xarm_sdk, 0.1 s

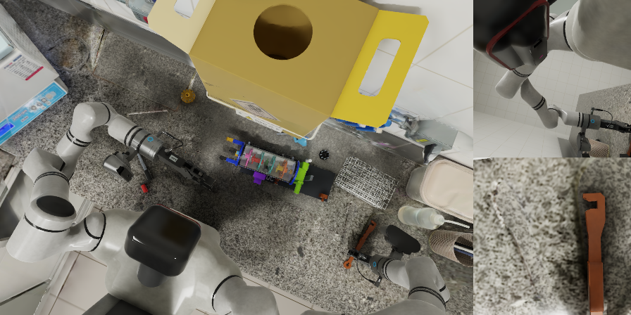R 165 -538 12, -9 2 -100, -18 -98 0, 21. L 197 -16 287, -14 -99 -1, -25 4 -97, 33. Camera 216 -84 933, 10 4 -99, 41 -91 0
right.set_servo_cartesian([165.1, -537.6, 11.9, -179.9, 5.2, -10.6])
right.set_gripper_position(285)
left.set_servo_cartesian([196.9, -16.0, 287.3, -90.5, -14.6, 172.3])
left.set_gripper_position(454)

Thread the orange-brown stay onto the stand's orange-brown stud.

right.set_servo_cartesian([165.1, -537.6, 11.9, -180.0, 5.2, -10.6])
right.set_gripper_position(273)
left.set_servo_cartesian([201.7, -3.4, 273.2, -89.0, -6.0, 169.6])
left.set_gripper_position(464)
